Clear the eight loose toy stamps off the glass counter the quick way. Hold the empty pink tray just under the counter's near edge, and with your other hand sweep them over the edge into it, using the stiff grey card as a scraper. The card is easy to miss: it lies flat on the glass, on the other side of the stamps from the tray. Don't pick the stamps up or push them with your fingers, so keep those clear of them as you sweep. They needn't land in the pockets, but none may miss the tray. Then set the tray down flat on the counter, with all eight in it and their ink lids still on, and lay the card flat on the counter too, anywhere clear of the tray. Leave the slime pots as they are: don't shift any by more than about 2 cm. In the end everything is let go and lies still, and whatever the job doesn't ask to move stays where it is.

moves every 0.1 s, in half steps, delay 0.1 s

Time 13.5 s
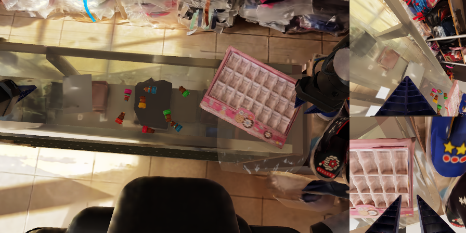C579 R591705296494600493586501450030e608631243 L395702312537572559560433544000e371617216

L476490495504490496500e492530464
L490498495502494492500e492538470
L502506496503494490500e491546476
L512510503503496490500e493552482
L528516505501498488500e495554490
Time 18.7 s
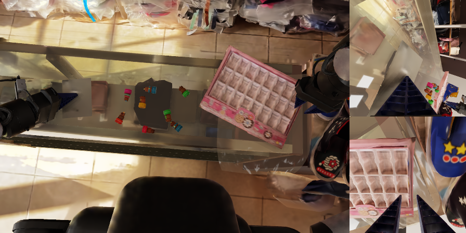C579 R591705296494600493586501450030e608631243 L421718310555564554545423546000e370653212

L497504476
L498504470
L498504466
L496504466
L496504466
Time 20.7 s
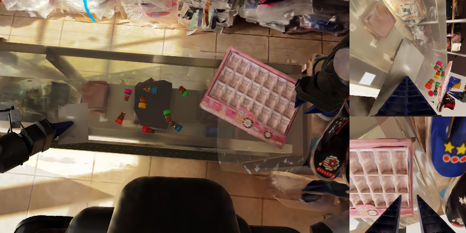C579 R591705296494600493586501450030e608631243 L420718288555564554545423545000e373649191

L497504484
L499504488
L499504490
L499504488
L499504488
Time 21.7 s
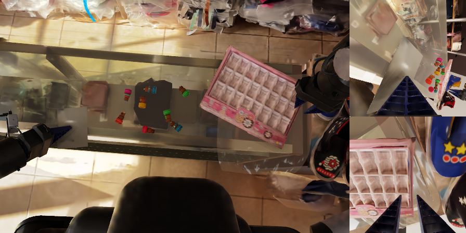C579 R591705296494600493586501450030e608631243 L419716285555564553545423546000e374648187

hold
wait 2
R502502500 L499500488506498494514
R502506500 L497498478510494491506
R502506500 L495502482506494492500
R502508500 L497500484508496492500
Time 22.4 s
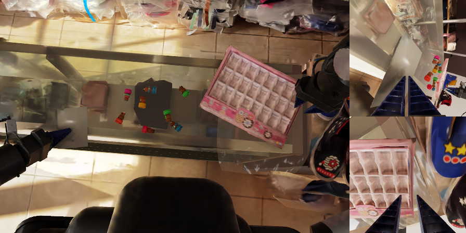C579 R591705296494600493587501450030e608631243 L419716282556560557541420543005e378652181

R502510500 L495498478510494491500
R500512498498498500500 L493500472511492489500
R500512498 L493500472513492489500
R500508500e498492502 L493500482508494494500
R502510500e498490502 L493500482506494494505
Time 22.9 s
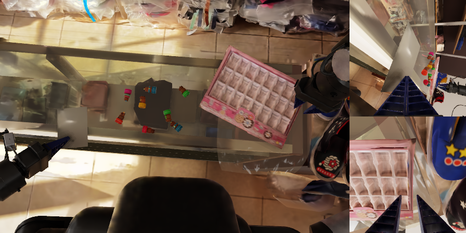C579 R591707296494600492587501451030e608632243 L418716276558549565532413537002e387659171

R504510500 L495498478510494491505
R504512498 L493502472511494489505
R502512500 L491502472511494489500
R502510498 L493502482508494492500
R502512498 L493504482510492491500
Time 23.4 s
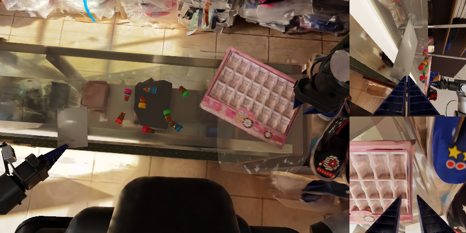C579 R592709296495600492587501450030e608631243 L418715270559538571524407530005e397665164

R502514500 L495502478517492487500
R500516500 L493506476517490485500
R500516500 L497510486521490483512
R500518498 L498514496525488481512
R500518498 L498518504525486481514
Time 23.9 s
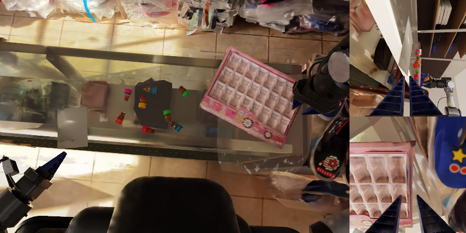C579 R592712297495600493587501450030e608632243 L417716265557518580511402515013e407673162

R500518498 L500518506525488481508
R500516498 L507512516517492487506
R500516498 L513508525506496492500
R498512498 L511502521
R498510498 L511502519
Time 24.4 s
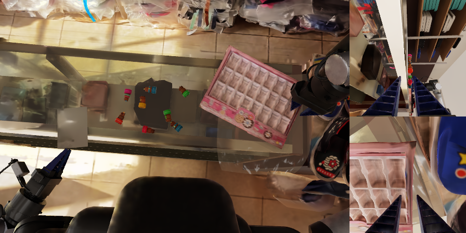C579 R592715296495600492587501450030e608634244 L418719268552500585499400501025e414683167

R500508500 L515500523
R498510498 L517500525e488500505
R500508498 L511500517e486496503
R500506498 L509500512
R498506500 L509500514
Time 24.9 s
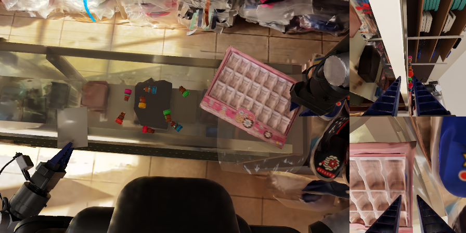C579 R592717296495600492587501450030e608634244 L421719273552500585499400501025e413684168

R498506500 L507500510
R500504498500498500470 L506500504502500500474
R500504498500500500470 L502500502502500500474
R500502498500500500484 L502500502500500500487e494496500
R500500500500500500489
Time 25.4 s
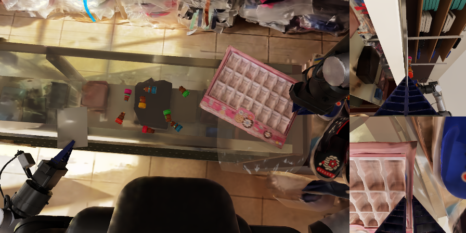C579 R592717296495600492587501451011e608634244 L422719274552499585499400500001e413685169

R500500500500500500489
R500500500500500500489
R500494500 L500498500
R500486500 L500496500
R500482500 L500494500
R500480502 L500494500
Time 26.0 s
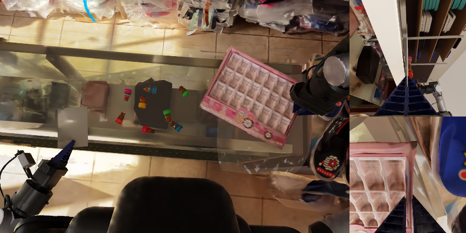C579 R593717296495600492587500451011e608634244 L422718274552500585499400500001e413684168

R498482504 L498494500
R498484504 L498494500
R498484504 L498496500
R500484504 L498496500
R498486504 L498496502
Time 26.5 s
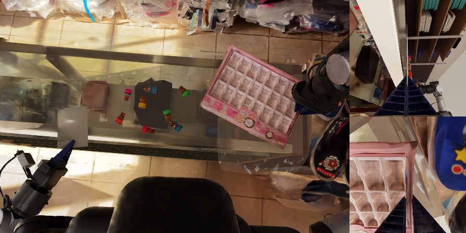C579 R593714296495600492587500451011e608633243 L422717274552500585499400500002e412683168

R498488504 L498494502e488490497
R498488504 L498494500e488490497
R498488504
R500486502
R500486502 L500496500
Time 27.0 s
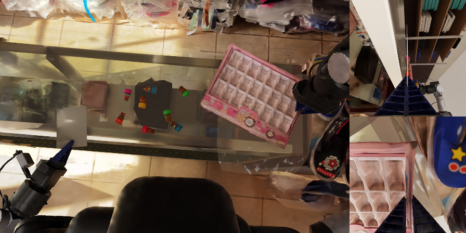C579 R593712296495600492587500451011e608632243 L422717274552500585499400500002e411682167

R498488504 L500496500
R498488504 L500496500
R498488504
R498488504 L498496502
R498488504
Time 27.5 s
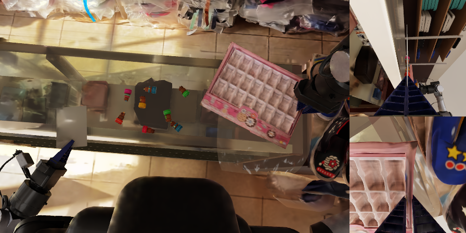C579 R593710296495600492587500451011e608631243 L422716274552500585499400500002e411682167

R500490504
R500492504e498486502
R498494502e498488502
R502496502
R500496502
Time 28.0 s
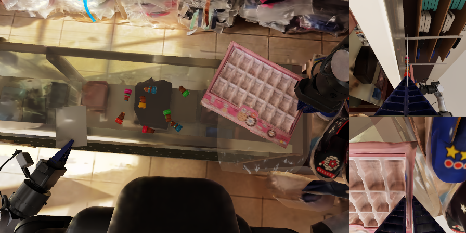C579 R592709296495600492587501451011e608630243 L422716275552500585499400500002e411682167

R500496502
hold
hold
R501498488500496500490 L504494502498504500498
R499500476500494500490 L508488506498508500498
R499502474500492500490 L508486508498510502498
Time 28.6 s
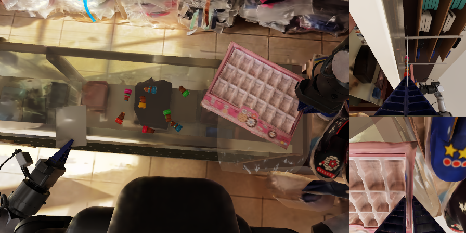C579 R593708295495600492588501452011e609629242 L422715275553500585499400501002e410681167

R497502474500492500490 L508486508496510502498
R497500472500492500490 L510486508496510502498
R498500470500492500490 L510486508496510502498
R499502472500492500490 L509486510496510502498
R500502470500492500490 L509484510498510500498
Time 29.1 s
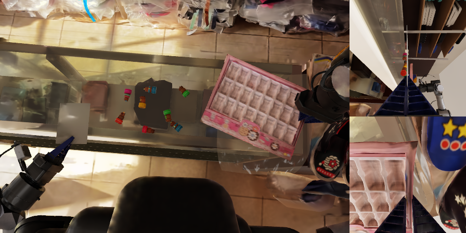C579 R593708287496600492591500458011e611626236 L424711277560504580500400505002e403678169

R498500470500492500490 L509484510498510500498
R498500470500492500490 L510484508498512502498
R497502482 L506490506498508502498
R499502482500496502490 L506490506498506500498
R499502476500494502490 L508488508498508500498
